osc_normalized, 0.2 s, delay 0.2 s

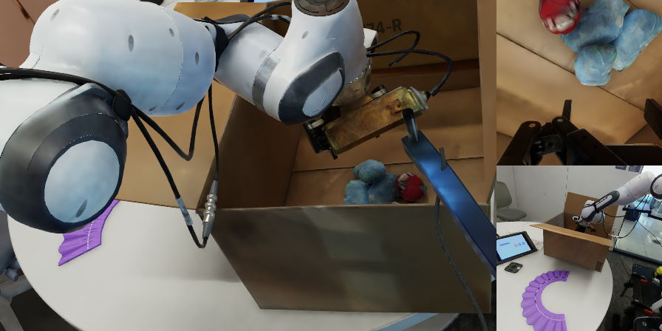R 693 -196 97, 17 17 -97, -61 79 3, 74. Camera -4 -561 871, 56 48 -67, 31 -88 -36

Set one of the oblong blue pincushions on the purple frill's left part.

[0.000, -0.001, -0.035, 0.001, -0.004, -0.003, -0.68]
